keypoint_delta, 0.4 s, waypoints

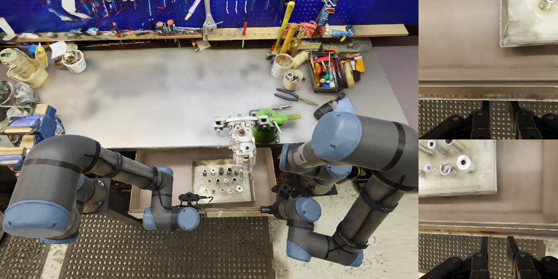R 248 1071 174, -22 96 16, 97 22 1, 22. L -105 1132 155, -9 98 17, 100 9 2, 22. Camera 1069, -1 90 44, 100 1 0

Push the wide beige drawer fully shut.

R500500500505501500496499500 L499500527495499506504500507
